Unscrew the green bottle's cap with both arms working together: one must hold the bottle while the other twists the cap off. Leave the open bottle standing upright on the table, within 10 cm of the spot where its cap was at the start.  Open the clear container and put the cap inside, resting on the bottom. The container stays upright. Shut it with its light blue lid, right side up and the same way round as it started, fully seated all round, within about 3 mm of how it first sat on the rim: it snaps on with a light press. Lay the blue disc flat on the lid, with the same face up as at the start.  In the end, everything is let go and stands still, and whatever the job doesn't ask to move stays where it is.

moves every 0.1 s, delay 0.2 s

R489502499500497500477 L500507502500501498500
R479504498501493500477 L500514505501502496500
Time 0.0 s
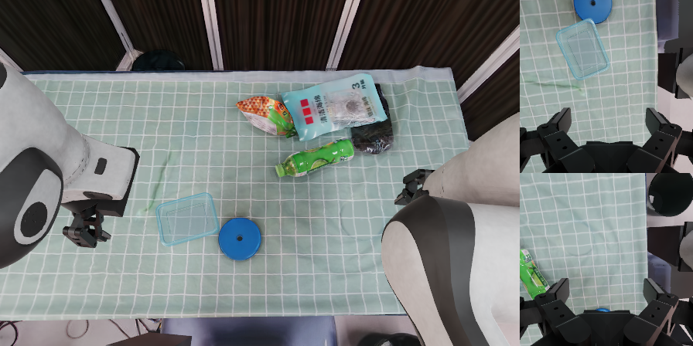C569 R564637279500600499492499400085e556553161 L441641286498600494489494401085e430552174

R455512496501485500460 L499536511502505491500
R434519494502479500460 L499556515502508487500
R422532492503474500460 L501575518501511482500
R419542490503472500460 L502586520500512480500
R422549489503471500474 L502587522499512481500
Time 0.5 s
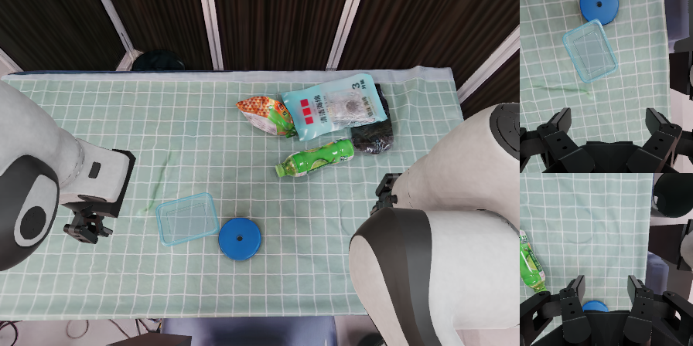C569 R549640278501600500509500400036e558553161 L440650291508600500483502402085e428550179

R426553490502471501488 L501585523499511482500
R427556493501471501500 L500576522499510486500
R426558495500472501500 L499568521499509488500
R425560496500472500500 L498555519499507492500
R424562496499472500500 L497545519499506494500
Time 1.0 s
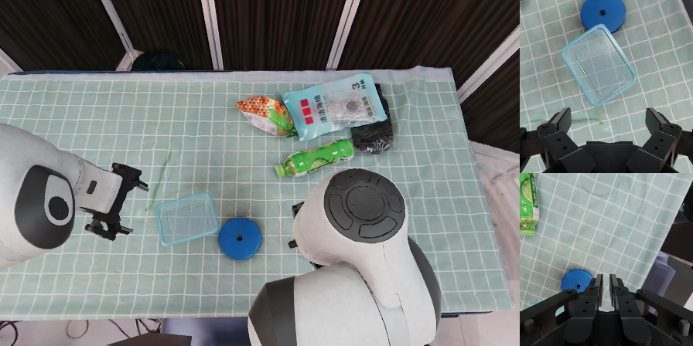C569 R524654274500600506540506409010e562551165 L440675296531595501471510405085e425545201

R426566495498471500500 L497533516500505496500
R427568495498471500500 L498525513500504497500
R433568497498473500500 L498516509
R439567499498474499500 L499510506
R452555500497480500500 L500506504
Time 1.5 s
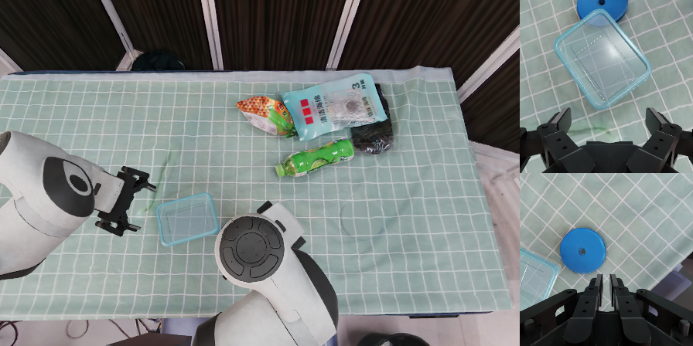C569 R498674272499599510570508429010e555545187 L440688300538592499466513407085e429545222

R463544501497486500500 L501505503
R477528503498493501500 L501505502
R486516504499497501500 L501506501
R493508503 L500505500
R496505503 L500504500
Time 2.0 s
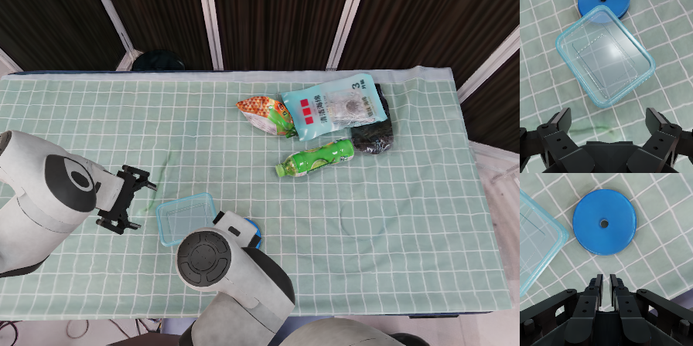C569 R483690270497600508584507446010e544546209 L440689301539592499466514407085e430546225

R497504502
R498505502
R498505501
R498505500 L501498500
R498504500
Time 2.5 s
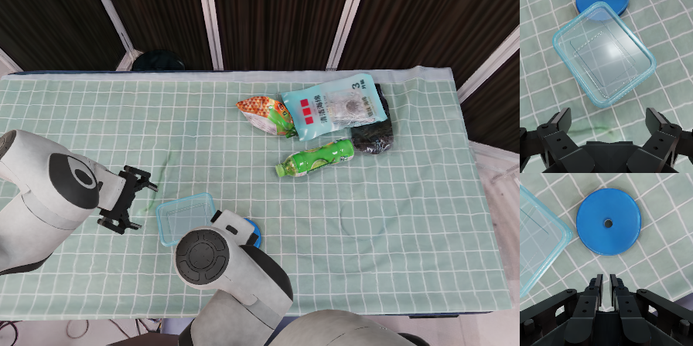C569 R483690271497600509584507447010e544546211 L440691302539592498465512407085e431546227

R498503500
R498501500
hold
hold
hold
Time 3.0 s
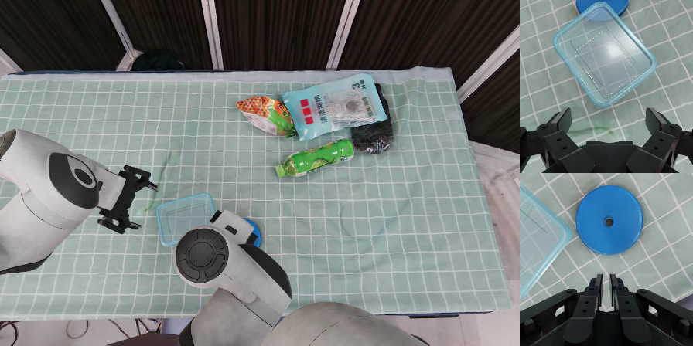C569 R482691271496600508584507446010e543547213 L440691302539592498465512407085e431546227

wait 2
R501503500
R501506500
R501516500
R501526500
R501533500
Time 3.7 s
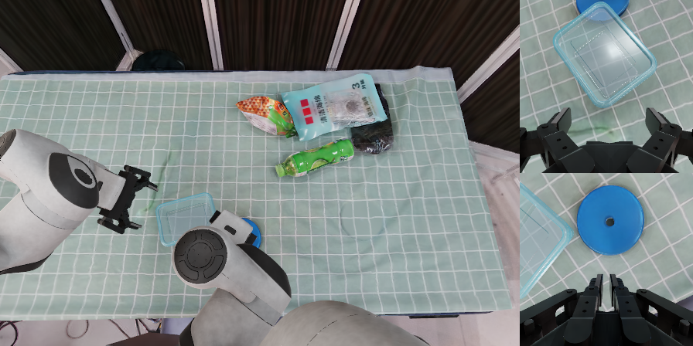C569 R482692271497600509584507447010e543547214 L440691302539592498465512407085e431546227

R502537501
R502534502
R500529503
R498522503
R497516503
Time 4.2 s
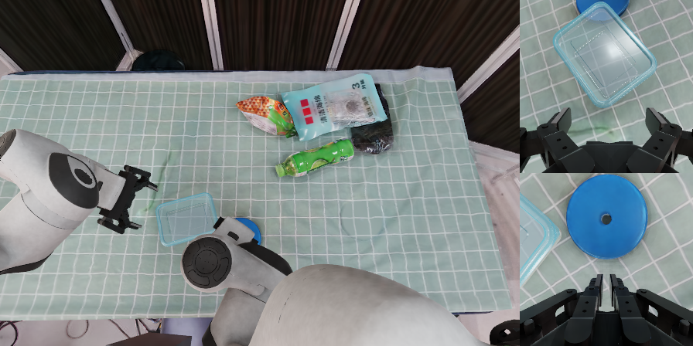C569 R483702271496600509584508447010e540550224 L440691302539592498465512407085e431546227

R497511502
R498507503
R499504503
R499502503
R500501504 L500501498
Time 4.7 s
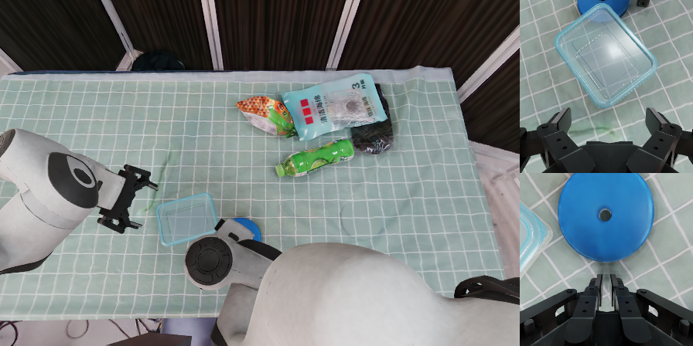C569 R482707271496600508584507446010e537554230 L440690302539592498465513407085e431546226

R501501505 L499501498
R503501507
R505501509
R507501512
R510501515
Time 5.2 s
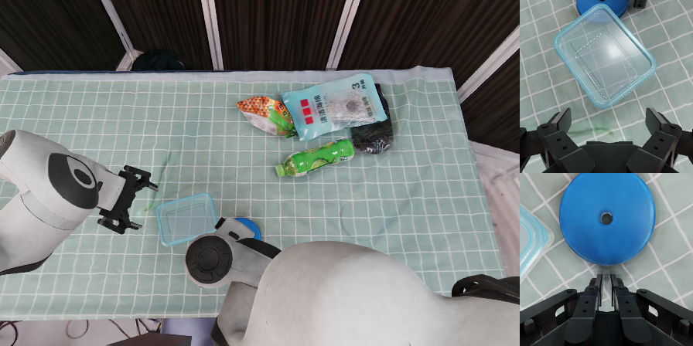C569 R483707272497600508584507446010e537554230 L440691301539592498465513407085e431546226

R513501519
R516501523
R518502525
R518502525
R518503524
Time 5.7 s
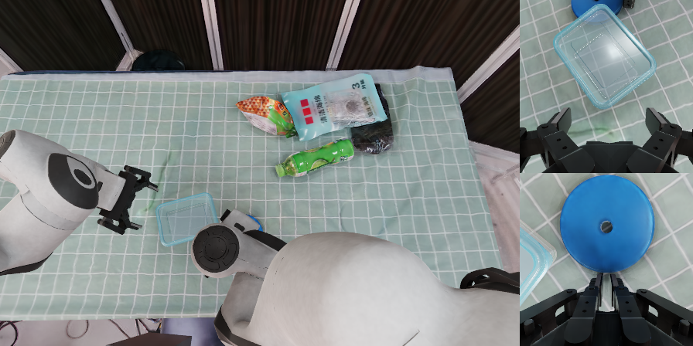C569 R486707278496600509583508445010e538554232 L440690301539592498465513407085e431546226

R517503523
R517503522
R516503520
R510500511
R504497502497499499500
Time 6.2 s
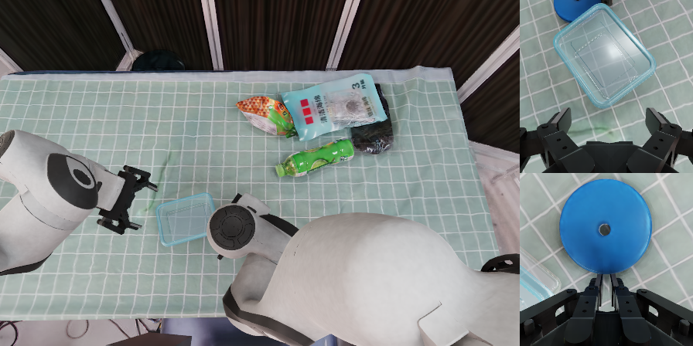C569 R491707286496599510583509446010e540555234 L440690301539592498465513407085e431546226

R499485495497499499500
R497473491497499499500
R497463492497503500500
R500455494498508500500
R502459496495520502514
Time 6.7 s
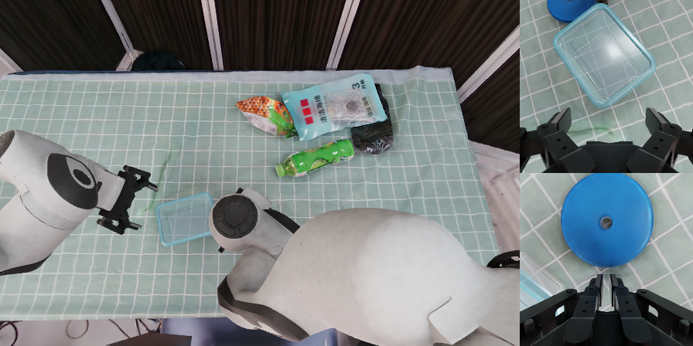C569 R490705287495600507583508444010e542554233 L440690301539592498465513407085e431546226

R503467496493530504514
R501477496490539507525
R499485497488546509514
R496489498486550510524
R493490498486551510513
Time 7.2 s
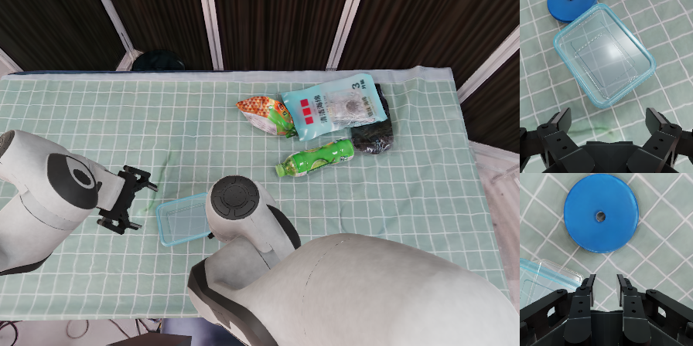C569 R487694287490599502559508419030e544550225 L440690301539592498465513407085e431546226

R491489498486551511523
R489490498486551511512
R489490498486549511523
R490491498487547511513
R491491499489541510523
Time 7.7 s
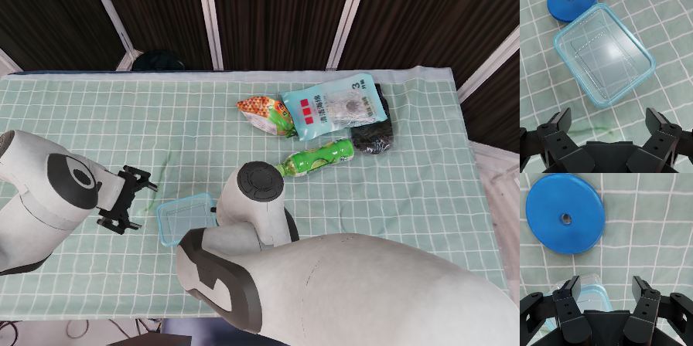C569 R484692288475597497495496400061e544550225 L440691301539592498465513407085e431546226

R492492499491537509512
R493492499493530507510
R494493499494525506500
R496494499496518505500
R497494498498513504500
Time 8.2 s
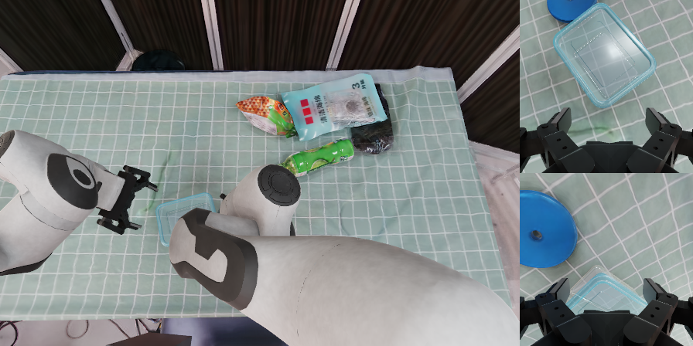C569 R481691289464593499449480416084e544550224 L440691301539592498465513407085e431546226

R498495498499508503500
R498495498500504502500
R499495497
R499496497
R499496497
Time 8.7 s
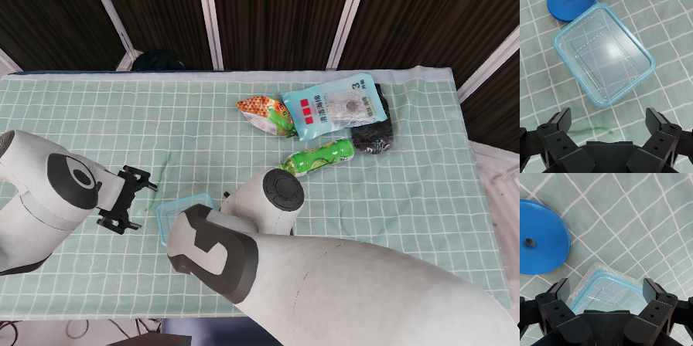C569 R480691289462592501439476424084e543550224 L440691301539592498465513407085e431546226

R500496497
R501496498
R503497499
R503497499
R503498499
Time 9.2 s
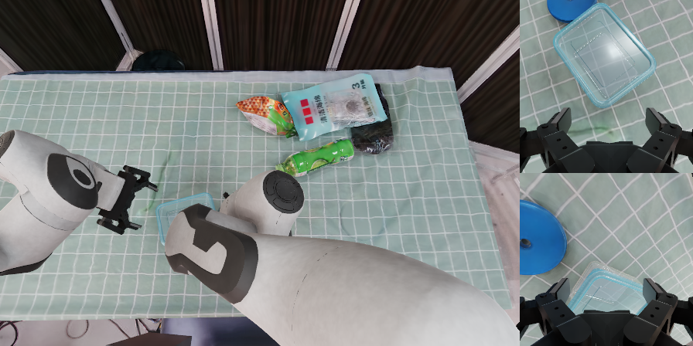C569 R479690289460592502438475426084e544550224 L440691301539592498465513407085e431546226

R503498498
R502499497
R502500497
R501500498
hold
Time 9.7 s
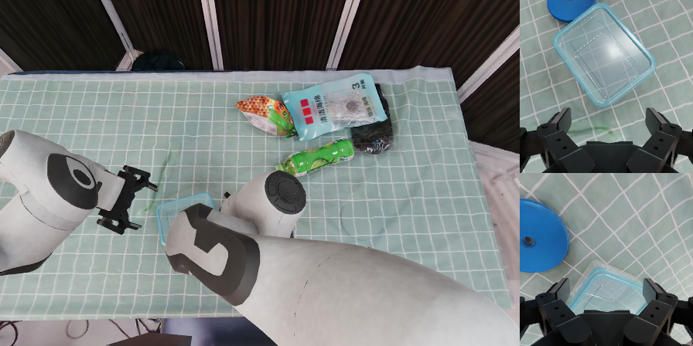C569 R480689289461592503439476425084e544549223 L440691301539592498465513407085e431546226

hold
hold
hold
hold
hold
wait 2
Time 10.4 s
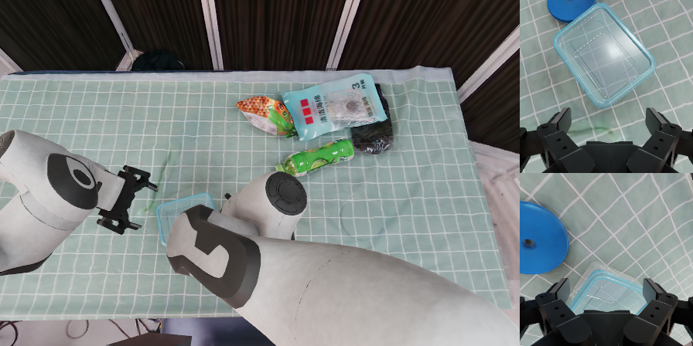C569 R481689288461592502439476425084e544549223 L440691301539592498465513407085e431546226

R497503501 L502503500
R496506501 L503506500
R492515502 L507515500
R488523503 L511523500
R484531504 L514531500
R481538505 L513538500498500502500
R480539506 L510539501497500503500
R481537507 L507538502497500504500
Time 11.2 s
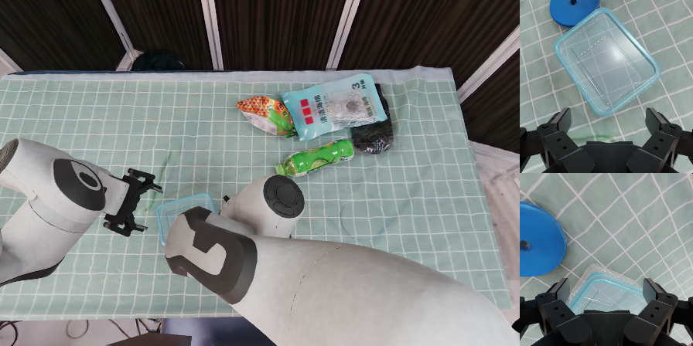C569 R479692288461592502439476424084e543550225 L443693301542591501466516407085e432547228

R484532508 L505532505497501503500
R486526508 L504527508498501502500
R489521507 L503522509
R490517506 L502520507
R491514505 L501519505497500502500
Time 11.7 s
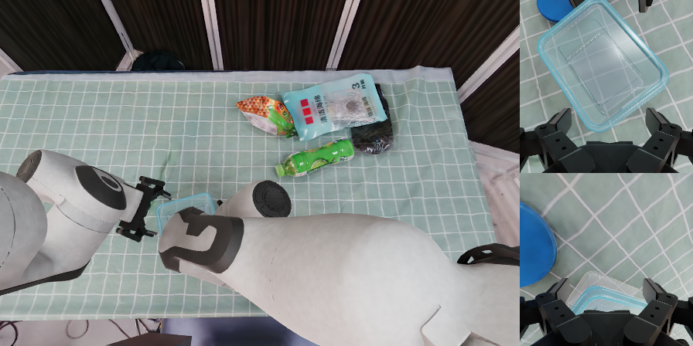C569 R476700288461592501440475424084e541555235 L446700300541591500466515407085e437549235

R492512505 L501518504497500502500
R492511505 L501517504497500502500
R492510506 L502517503497500502500
R490511507 L504517502497500502500
R489511508 L506517499497501502500
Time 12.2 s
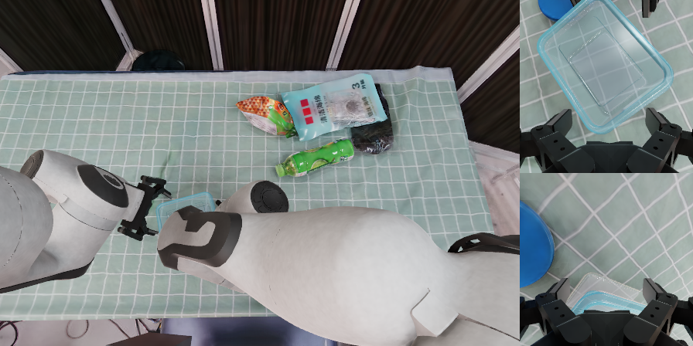C569 R475702288460592501440475424084e541556237 L446701300541591501466516407085e438549237

R488511508 L507515497497501502500
R488511508500502499500 L507514496497500502500
R490510507499504499493 L505513496497500502492
R491509506498505499493 L504511497497499502492
R490508504498505499489 L503509498497498501488
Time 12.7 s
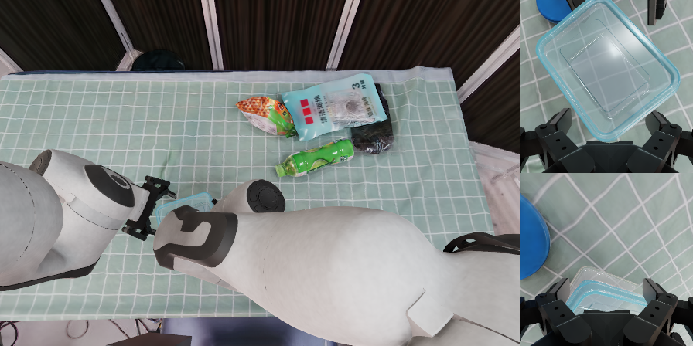C569 R473701289460592502440475424084e540557237 L448703300540592500466515407085e439550238

R488505502498504499495 L506507498497498500495
R487504502498504499491 L506506498497498500490
R487502502497505500495 L510506495496498499494
R487500502496504501494 L510505496498497498494
R486498502494503501500 L513505493499497496500
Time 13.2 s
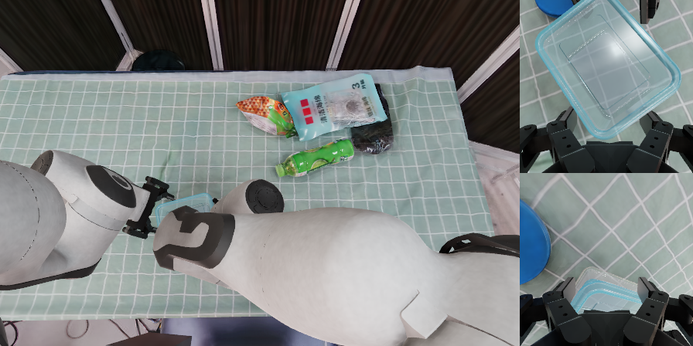C569 R473702289461592502437475427070e539557237 L447703301538593501466515407069e439550238

R487498502492502502500 L513504493501497496500
R486497502491501503500 L513503493503498495500
R486496503490500503500 L512503494505499495500
R487496502490500503500 L512501494505499495500
R487496502490500503500 L512500494506499495500
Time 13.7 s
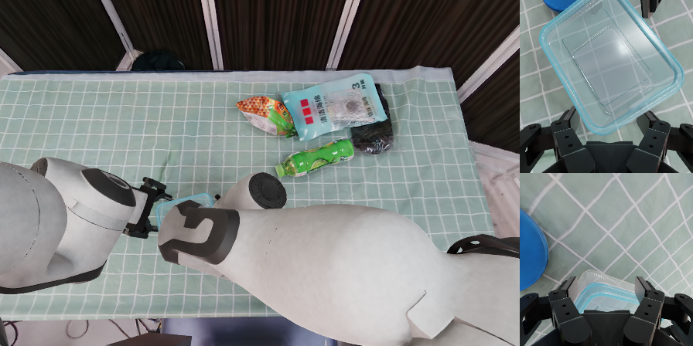C569 R474701289459591496436469430066e540556237 L446703302539592507470520407066e439550238

R487496502490501503500 L512499494506499494500
R488496503490501503500 L512498494506499494500
R488496504490500503500 L512497495506499494500
R489497505490500503500 L513496496507499494500
R489498505490500503500 L513495496507499494500
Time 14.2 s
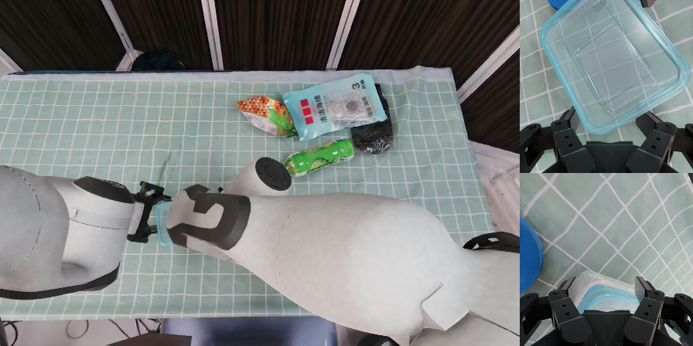C569 R473700288456588485438458434066e541556237 L446704302541589517472530409066e439550238

R490499505490501503500 L513495496507500493500
R490500506490500502500 L514494495507500493500
R491502506491500502500 L514494495507500493500
R491504507491500501500 L515494495507500492500
R492506507492500501500 L515493496506500492500
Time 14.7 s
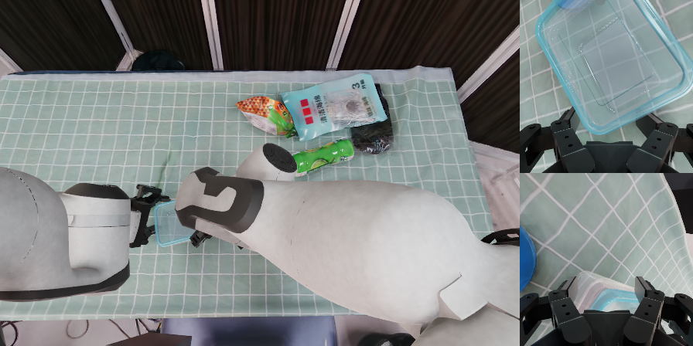C569 R473697287452584475441448438066e543557238 L445704302542587526475539411066e438550238

R491508508493500500500 L515493496505501493500
R491509509495501500500 L515493496504501493500
R491510509496501499500 L515493496503501494500
R492511508497501499500 L516493496502501494500
R492511508 L516494496501501494500
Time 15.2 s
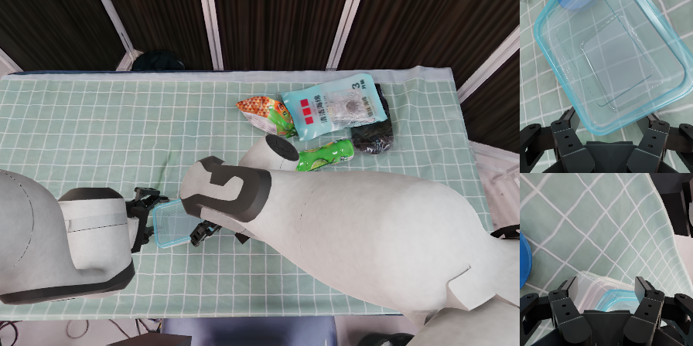C569 R473696287451582470442444440066e544557239 L445704302543585530476543413066e438550238

R492510508 L515494496501501494500
R493510508 L514494496501502494500
R495509507499500500500 L512494497501502495500
R497510506500499501500 L510494498501502495500
R499510506 L508494499501502495500
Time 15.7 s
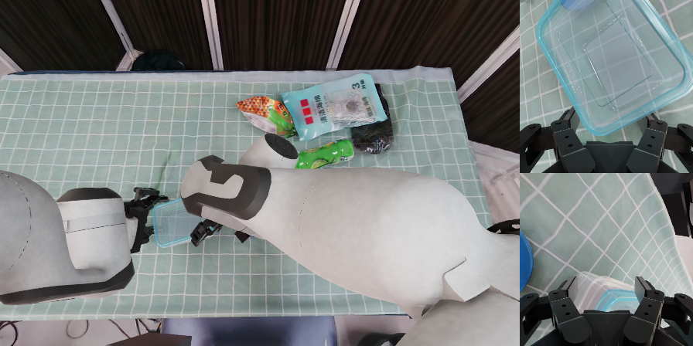C569 R473697287452582469442444441066e544558240 L445704302544584531477544413066e438550238

R502511505501497501500 L505494499501502495500
R504512505502497501508 L502494500501502496508
R505512504502496502508 L499494501501502497508
R506513502502496501510 L496494501500502498510
R509513501502496501500 L491494502
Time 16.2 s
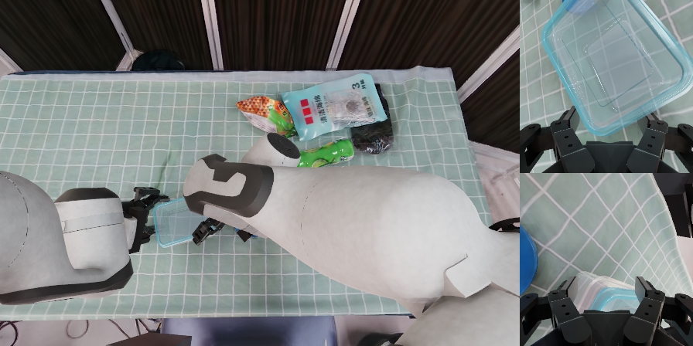C569 R474697288451582470443444440070e544558241 L446704302546583532478546414070e437550238

R512508501501497501500 L487489502
R514503501 L485485502500501498500
R517494500 L483477501
R520485499 L482471500
R521477499 L482467498
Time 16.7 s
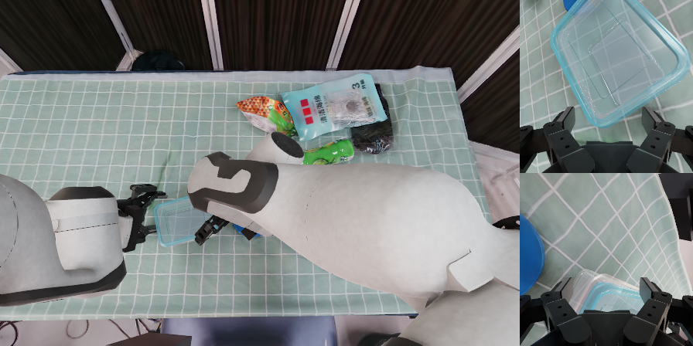C569 R475698288451582470446444437077e545558241 L444702303547583531475546415076e436549236

R523471498 L483464497
R521470496505497496500 L488464496497500501500
R519471494507496493500 L492464496495501504500
R514478493515493486500 L498469498489503512500
R510483492521491480500 L502475500485505519500
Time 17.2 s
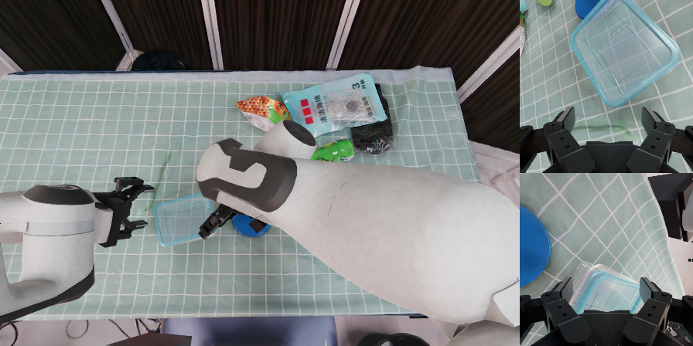C569 R479689291450581470448444436077e547554235 L439692303548583529474545415076e431546225

R504488493527491477496 L505480502482507523496
R500490492529490477500 L505484504481508526500
R501492492527492480494 L502488505483506523494
R504493493523493483500 L499490507484505520500
R507496496517495488500 L496493507488503514500
